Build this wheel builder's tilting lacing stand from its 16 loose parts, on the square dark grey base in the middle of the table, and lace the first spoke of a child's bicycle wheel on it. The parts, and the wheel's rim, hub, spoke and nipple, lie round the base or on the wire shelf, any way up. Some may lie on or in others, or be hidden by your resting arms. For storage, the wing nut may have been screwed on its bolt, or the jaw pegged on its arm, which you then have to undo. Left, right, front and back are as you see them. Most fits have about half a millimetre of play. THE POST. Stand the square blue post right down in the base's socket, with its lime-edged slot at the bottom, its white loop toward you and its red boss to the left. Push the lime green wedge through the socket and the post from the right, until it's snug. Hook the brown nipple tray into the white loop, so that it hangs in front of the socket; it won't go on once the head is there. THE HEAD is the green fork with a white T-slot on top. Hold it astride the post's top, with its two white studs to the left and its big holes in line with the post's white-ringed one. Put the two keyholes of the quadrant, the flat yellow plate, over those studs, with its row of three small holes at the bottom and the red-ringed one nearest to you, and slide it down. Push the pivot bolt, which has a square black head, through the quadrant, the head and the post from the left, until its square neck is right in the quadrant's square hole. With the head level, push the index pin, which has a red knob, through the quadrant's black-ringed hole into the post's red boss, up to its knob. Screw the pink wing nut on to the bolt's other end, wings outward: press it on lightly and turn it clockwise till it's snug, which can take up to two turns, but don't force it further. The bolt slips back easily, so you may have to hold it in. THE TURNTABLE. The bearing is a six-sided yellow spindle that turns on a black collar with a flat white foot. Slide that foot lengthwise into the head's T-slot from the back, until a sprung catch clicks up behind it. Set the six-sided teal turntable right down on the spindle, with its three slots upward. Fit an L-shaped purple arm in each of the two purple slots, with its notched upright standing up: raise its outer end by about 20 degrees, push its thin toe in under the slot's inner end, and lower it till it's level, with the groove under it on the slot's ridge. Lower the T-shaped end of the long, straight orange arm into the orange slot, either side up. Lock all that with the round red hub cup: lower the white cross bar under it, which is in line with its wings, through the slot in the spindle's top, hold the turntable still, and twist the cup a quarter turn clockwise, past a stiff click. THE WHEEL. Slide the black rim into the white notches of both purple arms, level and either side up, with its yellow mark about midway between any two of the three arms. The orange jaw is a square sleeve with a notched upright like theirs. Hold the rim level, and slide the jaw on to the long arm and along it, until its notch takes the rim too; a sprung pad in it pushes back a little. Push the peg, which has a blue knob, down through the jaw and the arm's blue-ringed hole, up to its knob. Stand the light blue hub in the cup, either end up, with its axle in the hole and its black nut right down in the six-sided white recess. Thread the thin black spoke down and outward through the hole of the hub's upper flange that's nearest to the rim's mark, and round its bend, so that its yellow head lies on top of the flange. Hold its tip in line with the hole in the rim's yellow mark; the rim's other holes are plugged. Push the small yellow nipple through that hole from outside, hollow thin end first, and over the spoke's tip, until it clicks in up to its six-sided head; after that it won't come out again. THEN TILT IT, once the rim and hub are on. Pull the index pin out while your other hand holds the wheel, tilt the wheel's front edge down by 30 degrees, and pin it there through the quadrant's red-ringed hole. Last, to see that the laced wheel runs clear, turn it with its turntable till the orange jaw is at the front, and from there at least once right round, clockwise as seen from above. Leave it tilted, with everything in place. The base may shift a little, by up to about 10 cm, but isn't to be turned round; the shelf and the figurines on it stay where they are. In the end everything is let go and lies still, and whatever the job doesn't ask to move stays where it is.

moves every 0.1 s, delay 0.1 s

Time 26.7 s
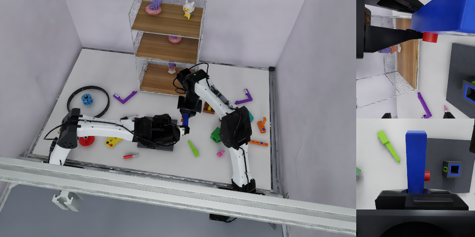C557 R508764423483598495402483509022 L490752412523553582492585447044

L518484483514502501500
L520484479515503501500
L519487478513503501500
L517489482512502501500
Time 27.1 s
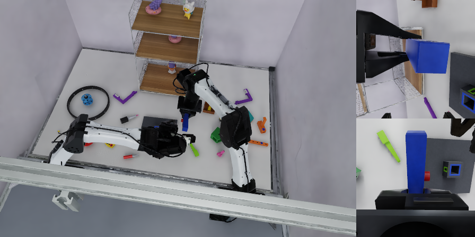C557 R508764423483598495402483509022 L496753405526547584486588455044

L514487490511501499500
L511487495510500499500
L509487497509500499500
L510486496509500497500
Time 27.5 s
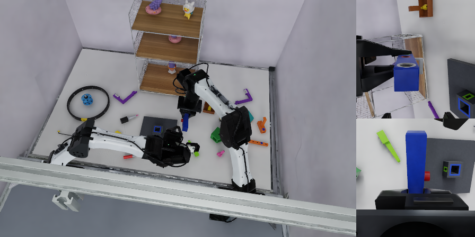C557 R508764423483598495402483509022 L500755400527543586481590461044

L510485495508500496500
L510485495508500496500
L510485495507499496500
L510485496507499496500
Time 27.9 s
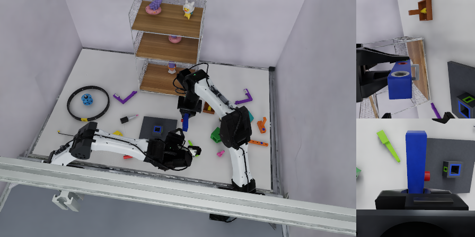C557 R508764423483598495402483509022 L503757398529541587478591464044

L507484497506499495500
L503483499506499496500
L502482500505498496500
L501483501505498496500
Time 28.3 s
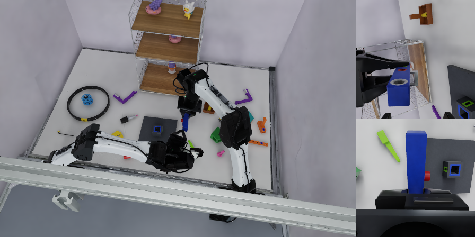C557 R508764423483598495402483509022 L504757397529540587478591465044

L501483501505498496500
L501484501505498496500
L501485501504498496500
L501488501503499497500
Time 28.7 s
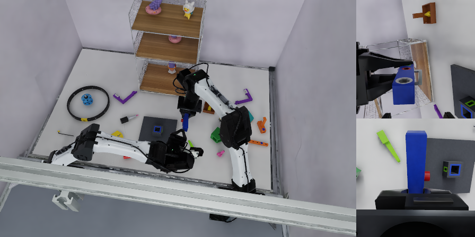C557 R508764423483598495402483509022 L504755398529537588479592468044

L501492500
L500497500
hold
hold
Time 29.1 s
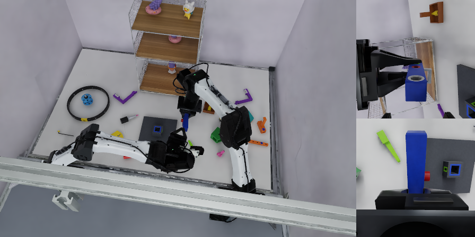C557 R508764423483598495402483509022 L505753398529535589481593470044

hold
L506502509499501499500
L511504516499502498500
L511505517
L508510520
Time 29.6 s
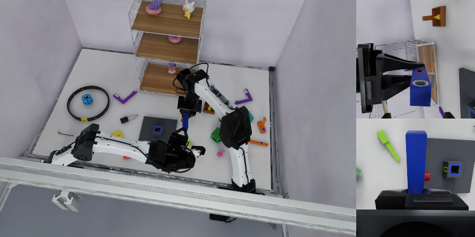C557 R508764423483598495402483509022 L507752398531533589483594471044

L504513522498500502500
L502514516497501503500
L502516515497501503500
L502517514497501503500
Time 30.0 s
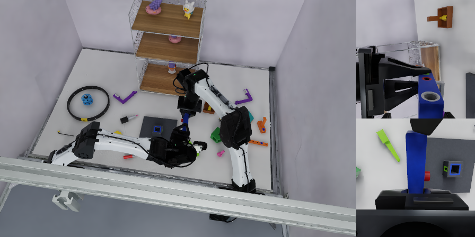C557 R508764423483598496402483509022 L508752403531532590484595472044

L502518516497501503500
L502517515497501503500
R500500498 L501517516497500502500
R500499498 L501517516497500502500
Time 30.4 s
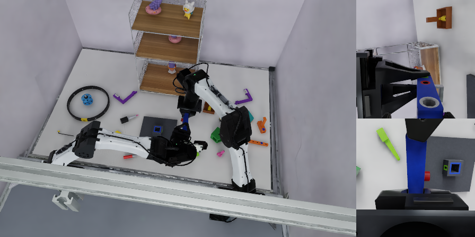C557 R508764424483598496402483509022 L509753404531532589483594472044

R500499498 L501517516497500502500
R500499498 L502518518497500502500
R500499498 L501518516497500502500
R500499498 L501517513497500501500
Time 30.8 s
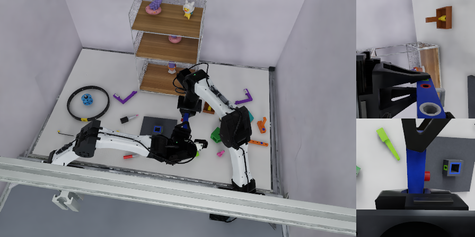C557 R508764424483598496402483509022 L509754406531533589482594472044

R500500498 L500516511
R500500498 L500515509
L499515508498500502500
L499515508498500502500
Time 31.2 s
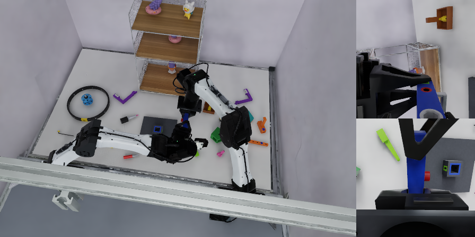C557 R508764424483598496402483509022 L510754408531533589483594471044

L499514507498500503500
L500511503498501502500
L501508499
L501505496
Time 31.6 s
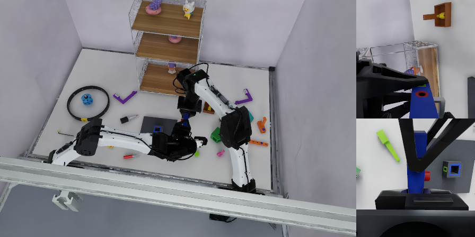C557 R508764423482598495402483509022 L509757410530534589482594470044

L501501497
L501499497
L501499498
L500499498
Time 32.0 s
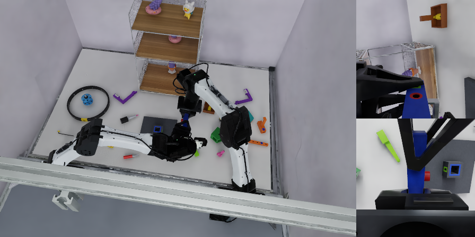C557 R508764423482598495402483509022 L509758410530535588481593469044

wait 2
L500499500500499500460
L500499500500499500460
L500499500500499500472
L500499500500499500478
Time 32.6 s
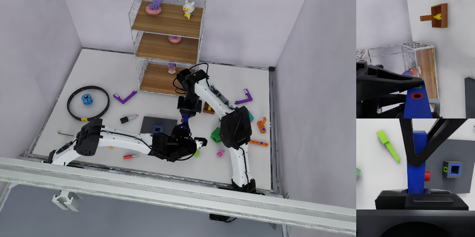C557 R508764423483598495402483509022 L509758410530535589481593469023

L500499500500499500478
L499499500500500500478
hold
hold
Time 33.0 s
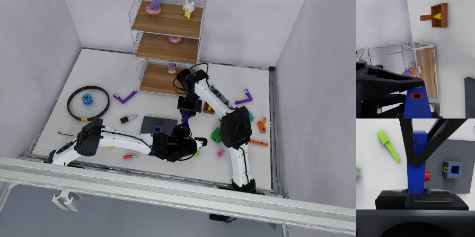C557 R508764423483598495402483508022 L509758410530535589481593469023

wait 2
R503499496499501499516
R505499492497500498516
R506485495498500498515
R507470499500499499500 L500497501
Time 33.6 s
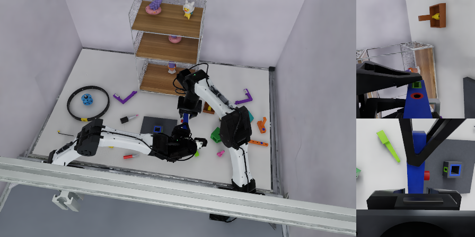C557 R509764422483598494402484509036 L509759410530536588480593469023

R506458503 L500494501
R515460500509494502500 L501495500500500499490
R529473492512490501500 L501497499499501500490
R542485482516487499500 L498499509492502502490
